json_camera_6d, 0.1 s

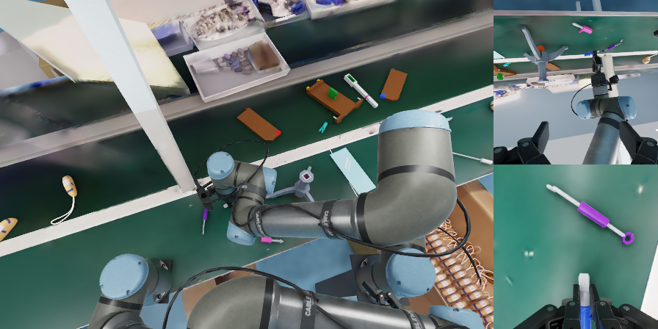R -64 143 1022, 1 47 89, -49 -77 41, 15. L 240 299 642, -49 -58 65, -87 38 -31, 88. Camera 1008, -2 -46 -89
{"right": {"position": [-0.064, 0.143, 1.022], "rotation": [-0.873, 0.436, -0.220, -0.488, -0.771, 0.410], "gripper": 0.015}, "left": {"position": [0.240, 0.299, 0.642], "rotation": [0.069, 0.718, 0.693, -0.869, 0.385, -0.311], "gripper": 0.088}}

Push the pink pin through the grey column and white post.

{"right": {"position": [-0.064, 0.145, 1.025], "rotation": [-0.873, 0.434, -0.222, -0.488, -0.771, 0.410], "gripper": 0.000}, "left": {"position": [0.240, 0.299, 0.642], "rotation": [0.068, 0.717, 0.693, -0.869, 0.384, -0.312], "gripper": 0.088}}
